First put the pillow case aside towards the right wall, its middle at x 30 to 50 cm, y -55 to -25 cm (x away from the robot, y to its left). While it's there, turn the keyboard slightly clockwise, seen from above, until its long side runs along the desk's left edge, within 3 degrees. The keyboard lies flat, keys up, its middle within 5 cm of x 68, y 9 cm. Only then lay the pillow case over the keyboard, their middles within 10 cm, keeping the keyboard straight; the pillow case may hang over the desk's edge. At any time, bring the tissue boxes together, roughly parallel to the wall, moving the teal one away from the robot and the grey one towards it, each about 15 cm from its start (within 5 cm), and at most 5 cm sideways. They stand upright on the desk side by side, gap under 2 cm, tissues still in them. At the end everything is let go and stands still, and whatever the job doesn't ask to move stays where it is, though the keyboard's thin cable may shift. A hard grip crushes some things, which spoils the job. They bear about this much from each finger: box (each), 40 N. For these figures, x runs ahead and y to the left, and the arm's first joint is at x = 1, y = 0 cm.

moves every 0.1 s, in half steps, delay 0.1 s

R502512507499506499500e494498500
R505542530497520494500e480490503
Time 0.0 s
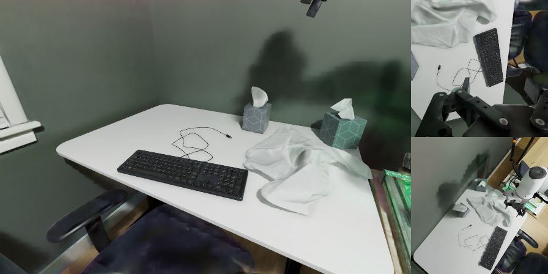C527 R561490389467595499444480419088e668440306

R513588559491542489500e459480508
R531642593490564482500e435470516
R554692615487584476500e413462528
R581730621485596472500e398460541
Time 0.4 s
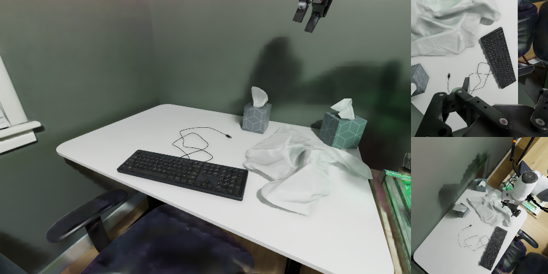C527 R564506398473596501425480437088e662438308

R567672586491572478500e422470533
R585680573491576478500e421474543
R602684558491584478500e422478550
R627704546492594476500e420482562
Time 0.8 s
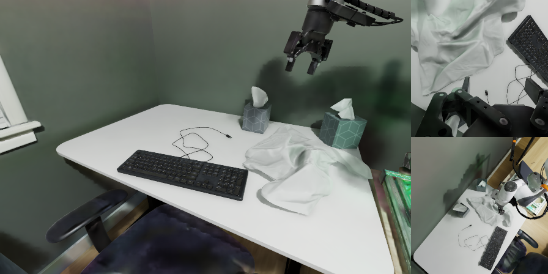C527 R576535410485599502404486474088e650433315

R638710526489594476500e420484570
R630688505491584478500e428490573
R606648493494568483500e445494564
R572598491498548487500e463498545
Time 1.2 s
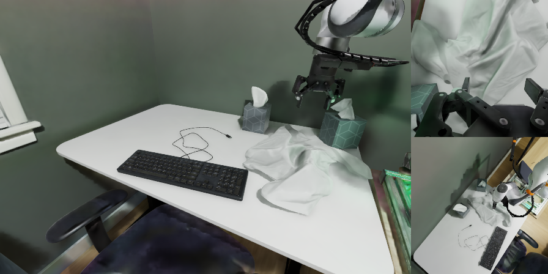C527 R595565412497600499402497518088e640431323

R540550496501528493500e481500523
R517518502501514496500
R506500506503508497500
R503496506504504498500
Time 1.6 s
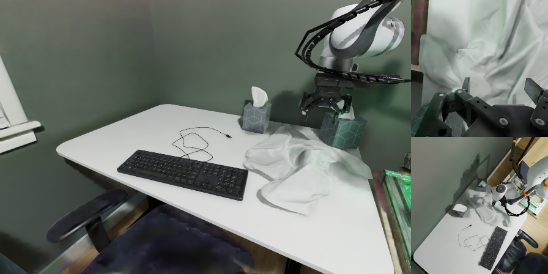C527 R600571411499600498404500529088e637431328

R503494506
R503494506
R504496504
R503496503
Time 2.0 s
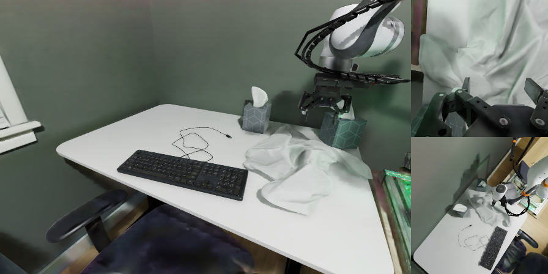C527 R600571412500600499405500530088e636431328

R503496500
hold
hold
hold
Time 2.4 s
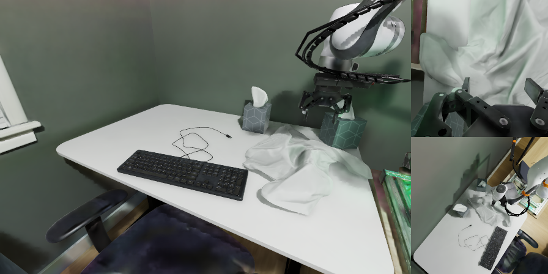C527 R600571412500600500405500530088e636431328

hold
hold
hold
hold
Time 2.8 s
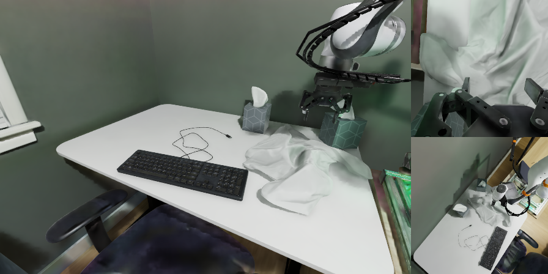C527 R600571412500600500405500530088e637431327

hold
hold
R499526499500500500488
R497552494500498500488
R495580490500498500471
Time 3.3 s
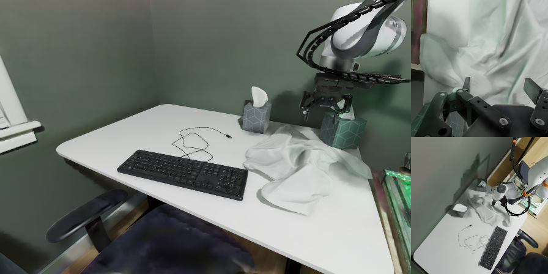C527 R600572411499600501405499530076e636431329

R495600487499496499481
R493602490497496497481
R490594493496496499486
R489584497497498500494
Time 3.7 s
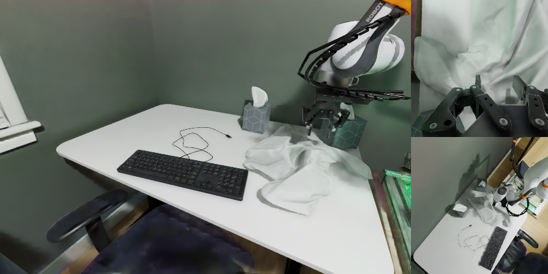C527 R601584409500600501404500529056e631432336

R490572502497498500495
R492564503
R492558506
R492556509
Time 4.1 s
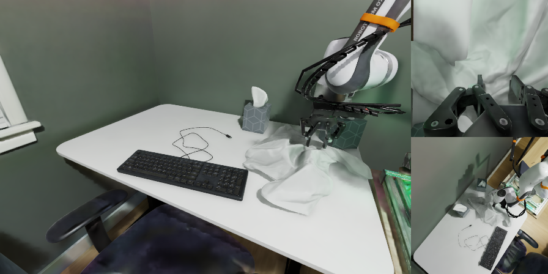C527 R600592407501600501404500529051e625434345

R493542510499498501460
R495532511499498501460
R497526509497498500460
R506528503496500499462
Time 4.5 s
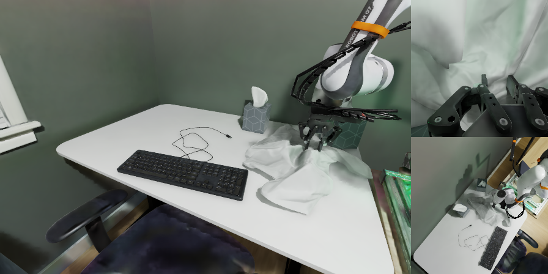C527 R598594409499600502404498528028e623436348

R510528501494500497472
R506526503496498499482
R504522504496498499491
R503520503497498497491
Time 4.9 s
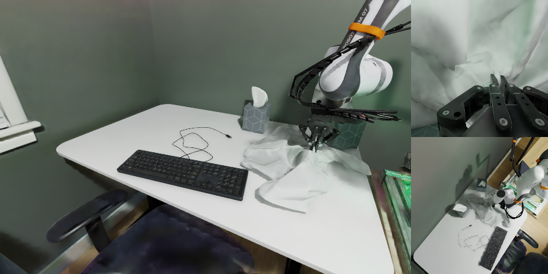C527 R599595409499600501404499528009e622436349

R503518503497500497491
R501516501
R501514501
R501514501
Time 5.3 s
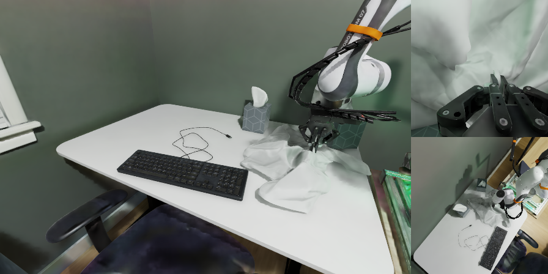C527 R599596409499600501404499528009e621436349

R501512501
R501490501
R501466501
R501432501
R501398501
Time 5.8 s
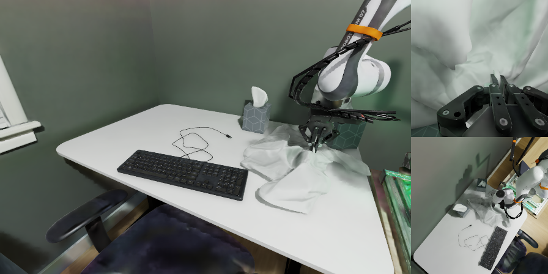C527 R599595409500600500404500527009e623435347

R500372500
R500358497
R503354494
R507356493
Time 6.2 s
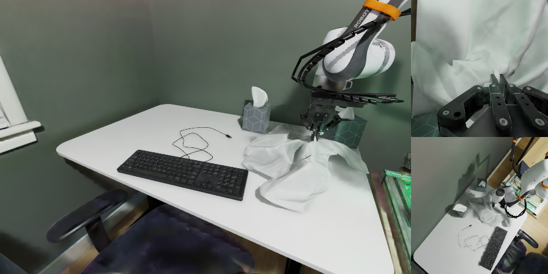C527 R598580410500600499404500527009e631432335

R511368491
R513382493
R513416493
R513446493
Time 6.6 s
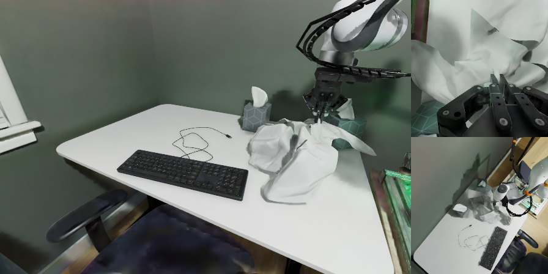C527 R598564410498600499404499527009e639431323

R514470494
R513482495
R513486495
R513486495
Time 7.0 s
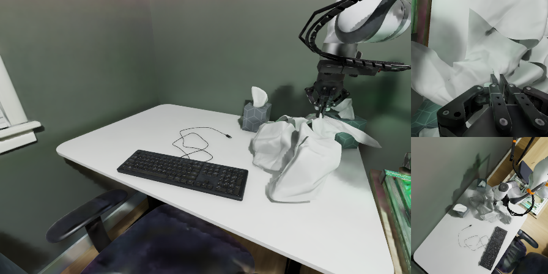C527 R598562409498600499404499527009e642432319

R510486498
R507486498
R503490500
R500494500
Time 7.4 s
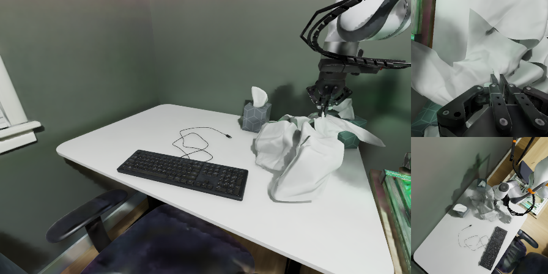C527 R600560409500600500404500528009e642432318

hold
hold
R500504500
R500504500
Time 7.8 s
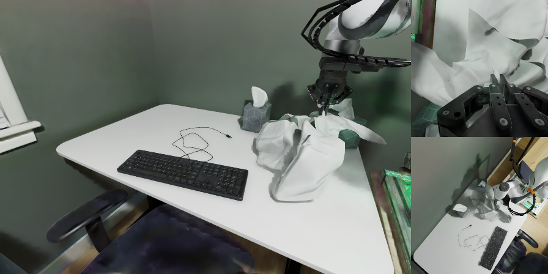C527 R600560409500600500404500528009e643432317

R500504500
R500504500
R500504500
R500504500
R500504500
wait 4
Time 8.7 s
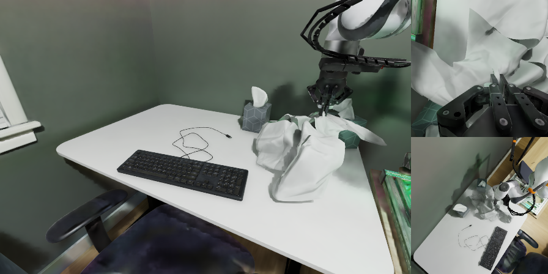C527 R600560409500600499404500528009e643432318

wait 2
R499526501
R499554501
R499582501
R499602501
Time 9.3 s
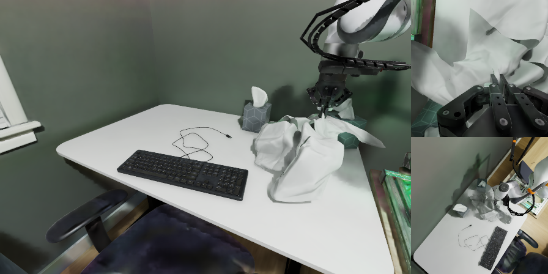C527 R600565409500600500404500528009e640431321

R499610501
R499580504
R497578506
R496572507
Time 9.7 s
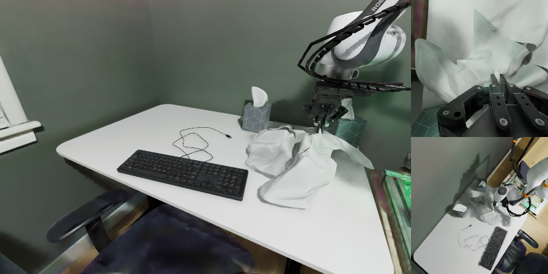C527 R600578408502600500404502528009e634432332

R494572506
R494570503
R494554503
R496544504
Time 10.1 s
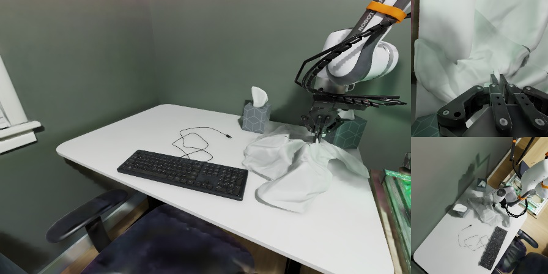C527 R600588408501600499404502528009e628433340

R496536507
R497530509
R497526509
R497524509
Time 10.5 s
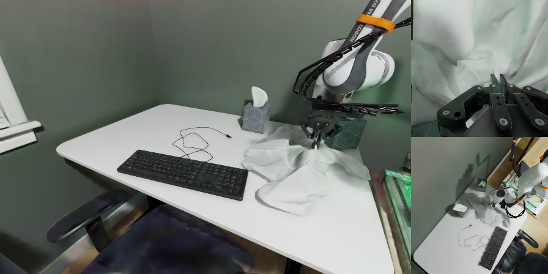C527 R600592408501600499404501528009e624435345

R496524510
R495524509
R495522509
R495516509
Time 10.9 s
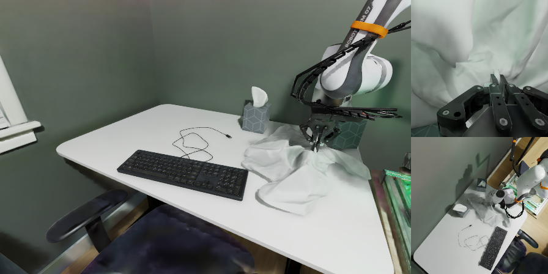C527 R600595408501600499404501528009e622436348

R496512507
R494508506
R496506504
R496506504
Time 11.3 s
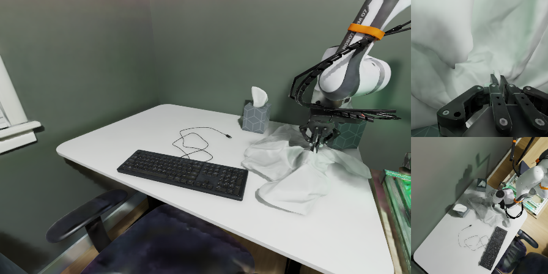C527 R600596408501600499404501528009e622436349

R496506504
R496506504
R497506503
R499506501
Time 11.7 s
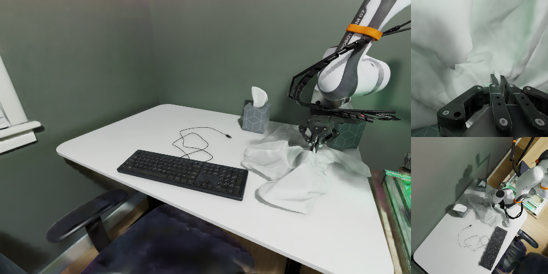C527 R599596409500600500404500528009e621436350

R500506500
R501504499
R501504499
R501504499
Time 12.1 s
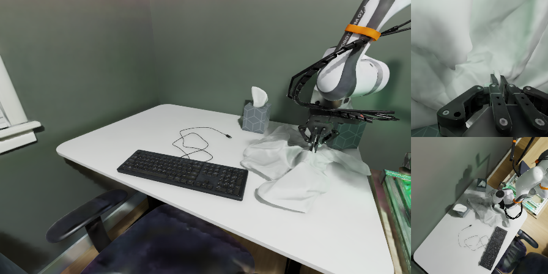C527 R599596409500600500404500528009e621436350

R501504499
R501504499
R501504499
R501504499
R501504499
R500480503
R497458509
R496426516
R496396518
R495372520
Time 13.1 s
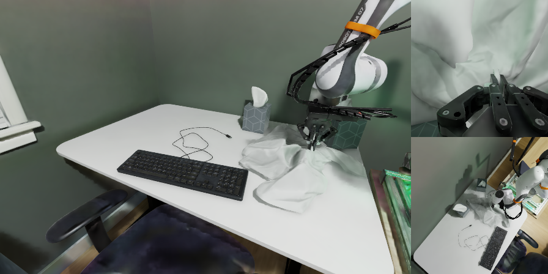C527 R598592411500600500404500527009e623435346

R496358518
R502354516
R506356514
R513370512
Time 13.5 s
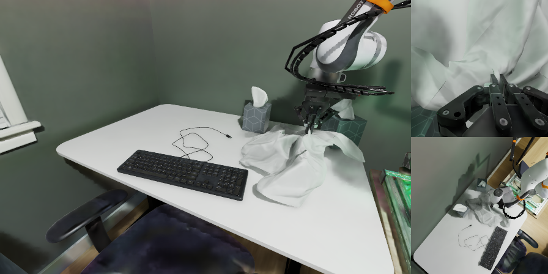C527 R594575415498600499404499526009e631432336

R517382511
R523416505501504496491
R525446499503504494491
R528468496501504493491
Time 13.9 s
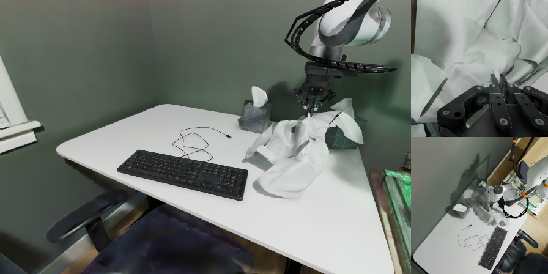C527 R592563418497600499403497526009e636431329

R531480493501504493491
R531480493501506493491
R530480495501506493491
R524480495501504496491
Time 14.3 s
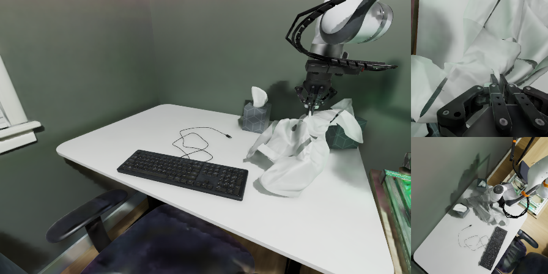C527 R594562417499600499404499527009e637431327

R515484495
R507490496
R504498496
R501504496
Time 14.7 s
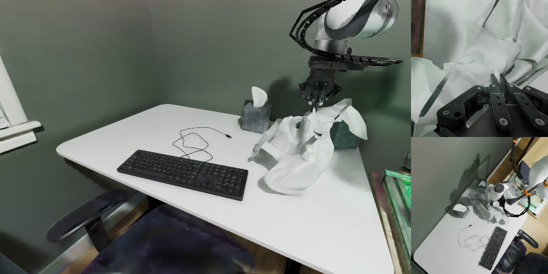C527 R596560417499600500404499528009e638431325

R500506497
R500506500
R499504501
R497502503
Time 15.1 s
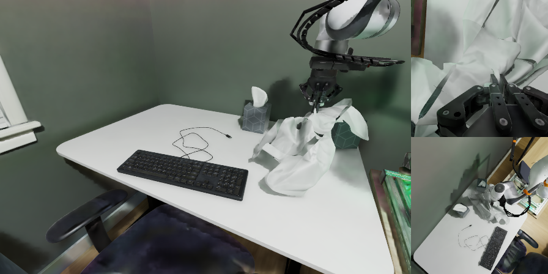C527 R596560416500600500404500528009e639431325

R499502504
R497502506
R497502506
R497502506
R497470506500494500491
R497440506500488500491
R497392503500480500491
R499354499500474500491
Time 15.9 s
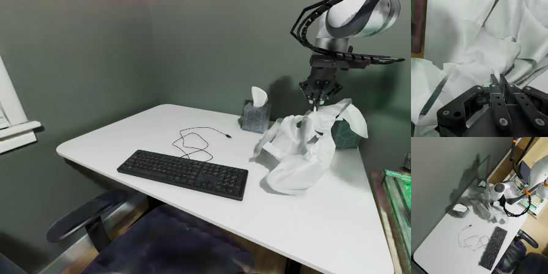C527 R596556418500600500403500525009e641431322

R497330494500470500491
R498322490500466500491
R497322489499466499491
R497326489499464499491
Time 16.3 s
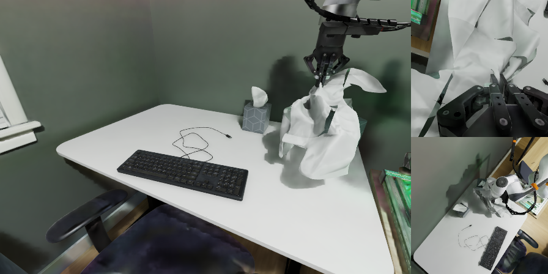C527 R597532418499600501401499512009e647433313

R496342493499464499491
R496354496497462497491
R496386499497456497491
R496412502497448497491
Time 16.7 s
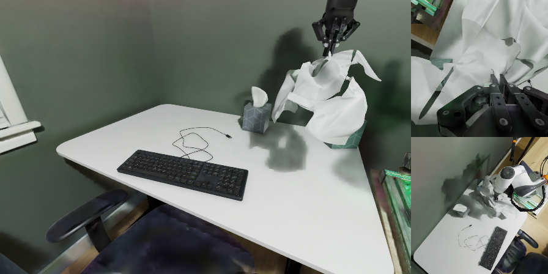C527 R597510418499600502400499496009e651434309

R496438504494444497491
R499454504494440497491
R499464507494440497491
R497472511497440497491
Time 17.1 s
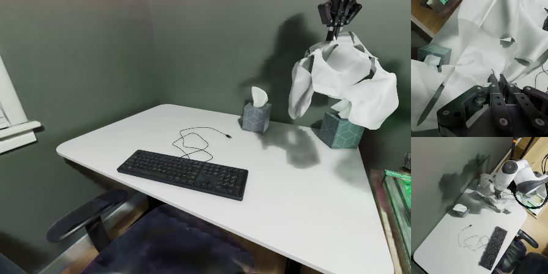C527 R597502418499600502405499470009e653434310

R499478516497438497491
R499480518497438497491
R501482523496438496491
R502482527496438496491
